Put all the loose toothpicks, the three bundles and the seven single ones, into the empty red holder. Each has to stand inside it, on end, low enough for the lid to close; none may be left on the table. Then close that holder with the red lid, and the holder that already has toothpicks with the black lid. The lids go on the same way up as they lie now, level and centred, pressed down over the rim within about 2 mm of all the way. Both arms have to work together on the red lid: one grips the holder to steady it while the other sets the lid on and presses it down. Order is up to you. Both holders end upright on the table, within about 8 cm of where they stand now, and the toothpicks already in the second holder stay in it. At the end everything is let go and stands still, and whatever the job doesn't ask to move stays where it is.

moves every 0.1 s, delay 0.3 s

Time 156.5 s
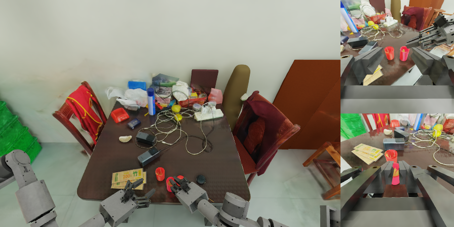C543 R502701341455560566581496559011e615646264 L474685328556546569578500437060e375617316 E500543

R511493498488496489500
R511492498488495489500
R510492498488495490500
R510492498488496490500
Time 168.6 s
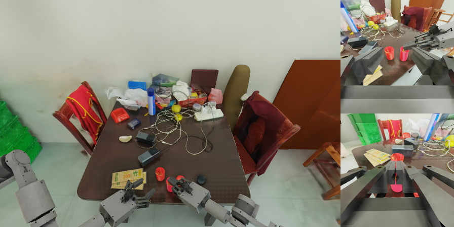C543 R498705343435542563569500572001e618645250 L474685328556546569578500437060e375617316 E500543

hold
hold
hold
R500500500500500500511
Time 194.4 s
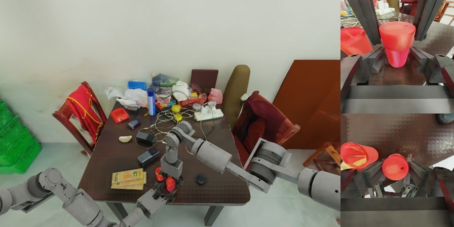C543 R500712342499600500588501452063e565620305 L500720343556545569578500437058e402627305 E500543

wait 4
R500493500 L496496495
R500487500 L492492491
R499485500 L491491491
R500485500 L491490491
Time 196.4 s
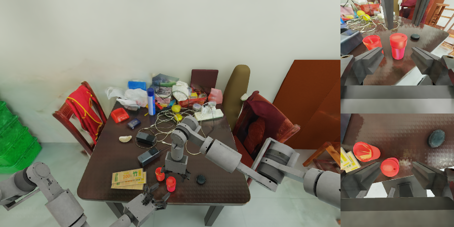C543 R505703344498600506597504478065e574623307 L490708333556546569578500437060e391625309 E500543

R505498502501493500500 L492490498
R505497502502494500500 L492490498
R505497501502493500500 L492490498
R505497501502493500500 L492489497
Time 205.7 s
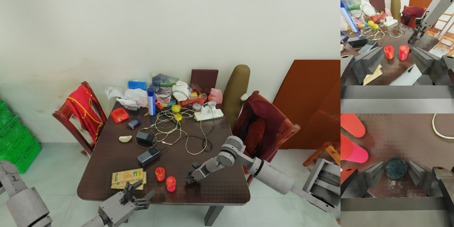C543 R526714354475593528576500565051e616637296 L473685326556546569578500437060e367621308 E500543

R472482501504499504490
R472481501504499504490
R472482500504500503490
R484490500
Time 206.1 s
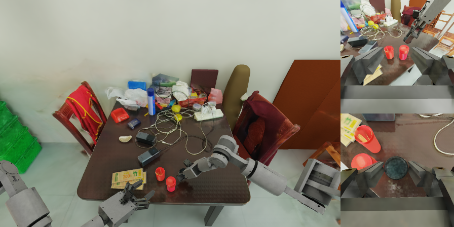C543 R513706354470589534576500566051e608637296 L473685326556546569578500437060e367621308 E500543

R496497500
hold
hold
R489501502e488500499
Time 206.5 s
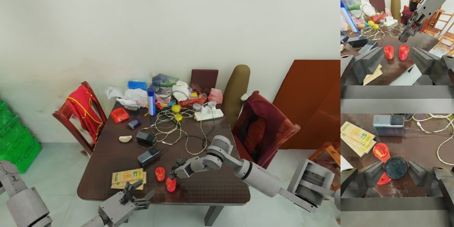C543 R505700354467587537575501566051e603637296 L473685326556546569578500437060e367621308 E500543

R465504503e464499494
R448506500e447497490
R457505496e458496490
R480501497e482498496
R495499499
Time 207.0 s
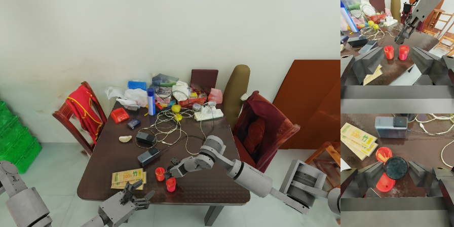C543 R496702355468587538576500565051e596637295 L473685326556546569578500437060e367621308 E500543

hold
hold
hold
R499500503
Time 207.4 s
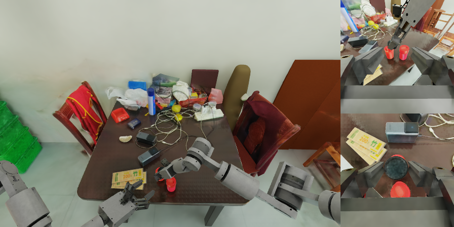C543 R487702353467586537575501566051e586636293 L473685326556546569578500437060e367621308 E500543

R498500506
R496501507
R494502507
R496506504
R498508502e502498507
R499505500e504498508
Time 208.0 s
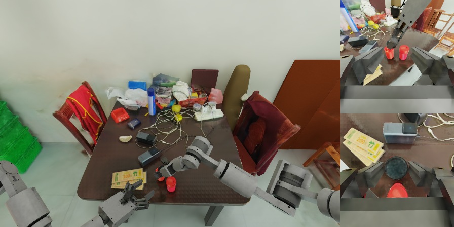C543 R487703356467587538576500566051e585635294 L473685326556546569578500437060e367621308 E500543

R500504500
R500506501
R500505501
R499504500
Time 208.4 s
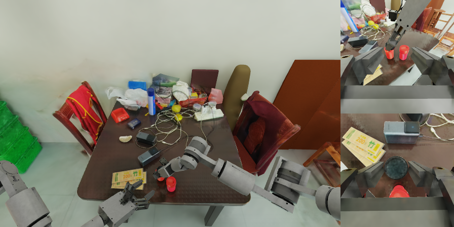C543 R485705357467587538575500566051e585634296 L473685326556546569578500437060e367621308 E500543

R499504500
R499503502
R498501503e501497507
R497501503e500496508
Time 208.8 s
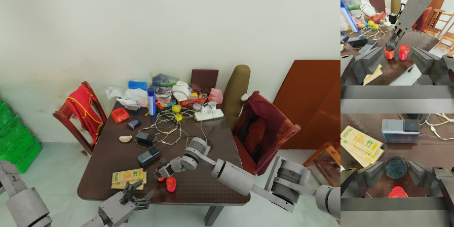C543 R486707358467587538575500566051e585634296 L473685326556546569578500437060e367621308 E500543

R496500503
R498500502
R498500502
R498500502
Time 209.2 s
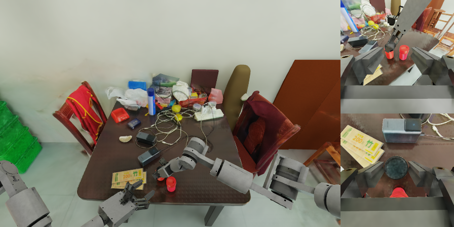C543 R485708358467587538575500566051e584633298 L473685326556546569578500437060e367621308 E500543

R498500501
R498501501498500499490
R498501502496500497490e491489514
R498500502495500496490e487486517
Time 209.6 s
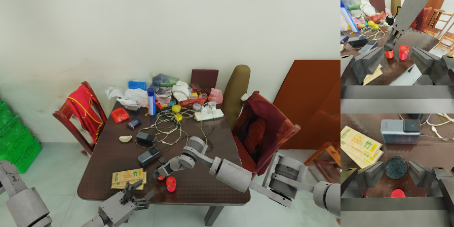C543 R484709359467587538576500565051e583632299 L473685326556546569578500437060e367621308 E500543

R499501502494499495490
R498501501494500495490
R497501501494500495490
R498502500494500495490
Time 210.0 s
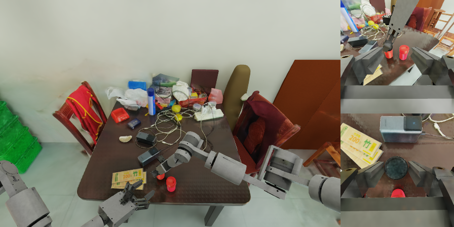C543 R484710360472591531575500566051e578627304 L473685326556546569578500437060e367621308 E500543

R498502502494500495490
R498501500497500497490
R498500500
R500502500
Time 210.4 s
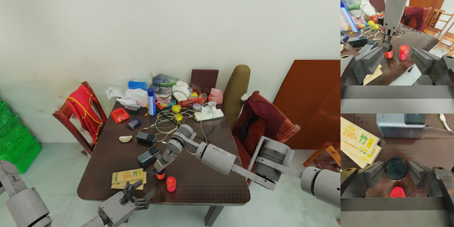C543 R483711361479595524575500566051e570621307 L473685326556546569578500437060e367621308 E500543

hold
hold
hold
hold
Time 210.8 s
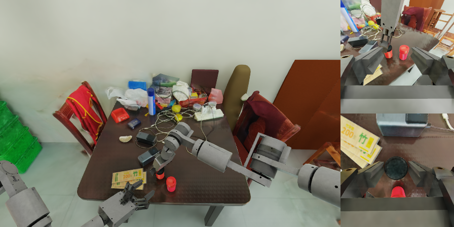C543 R483711361481596522575500566051e567619308 L473685326556546569578500437060e367621308 E500543

R500502500499500501490
R499503500
R500502500
R500502500
R500504500
R500500500
R500500500
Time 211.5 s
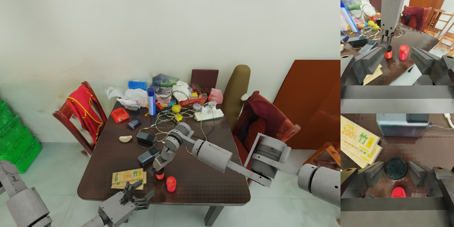C543 R482711361480595522575501566051e567619308 L473685326556546569578500437060e367621308 E500543

hold
R500500500
R501499499
R502499499
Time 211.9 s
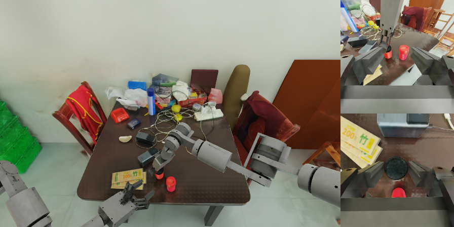C543 R482711361479595522575501566051e567619308 L473685326556546569578500437060e367621308 E500543

hold
hold
hold
hold
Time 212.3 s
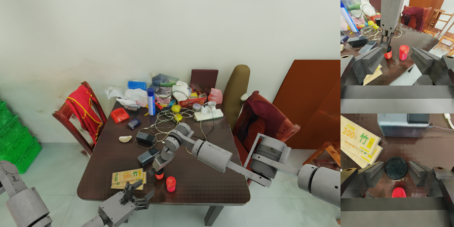C543 R482711361479595522575501566051e567619308 L473685326556546569578500437060e367621308 E500543

R500500500500500500515
R500499500500500500515
R500499500500500500513
hold
hold
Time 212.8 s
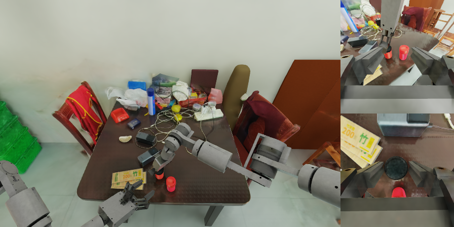C543 R482711361479595522575501566057e567619308 L473685326556546569578500437060e367621308 E500543

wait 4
R500495500
R500488500
R502486499
R504486499
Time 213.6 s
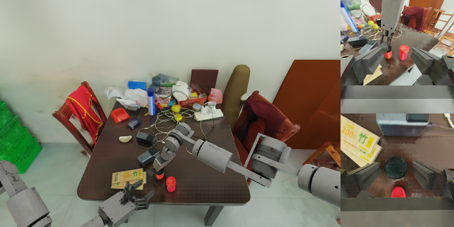C543 R483711360480596521575501566065e567619308 L473685326556546569578500437060e367621308 E500543

R510484497
R515482495
R520481493
R522480492
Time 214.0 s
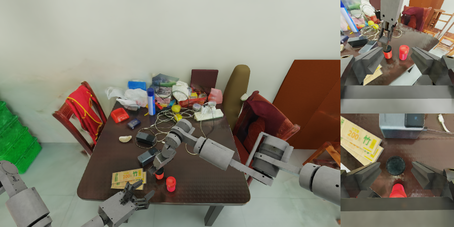C543 R484705360480596521575501566065e570620309 L473685326556546569578500437060e367621308 E500543

R523480492
R523480492
R523481492
R523480492
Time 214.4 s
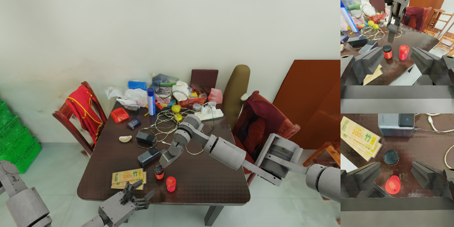C543 R492696357480596522575501566065e579623311 L473685326556546569578500437060e367621308 E500543

R512488496
R503498500
hold
hold
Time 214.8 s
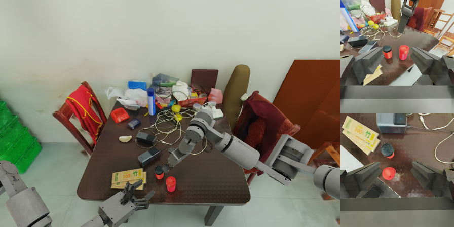C543 R501688353480596522575501566065e587625312 L473685326556546569578500437060e367621308 E500543

hold
hold
hold
hold
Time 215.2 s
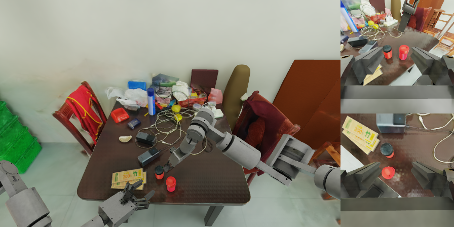C543 R502688353480596522575501566065e587625312 L473685326556546569578500437060e367621308 E500543

hold
hold
hold
hold
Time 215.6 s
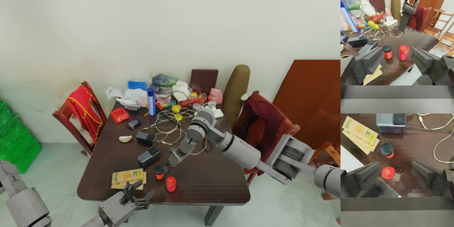C543 R502688353480596522575501566065e587625312 L473685326556546569578500437060e367621308 E500543

hold
hold
hold
hold
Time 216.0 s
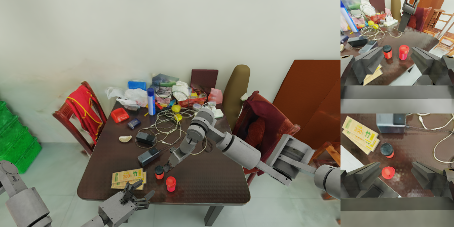C543 R502688353480596522575501566065e587625312 L473685326556546569578500437060e367621308 E500543

done
